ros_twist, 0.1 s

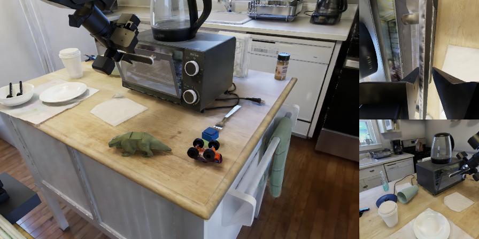R 461 -44 181, 64 -6 -77, -77 6 -64, 21. Camera -68 -550 405, 71 46 -53, 52 -85 -4

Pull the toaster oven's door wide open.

twist: {linear: {x: -0.049, y: 0.002, z: -0.030}, angular: {x: 0.00, y: 0.00, z: 0.00}}
gripper: {position: 0.021}
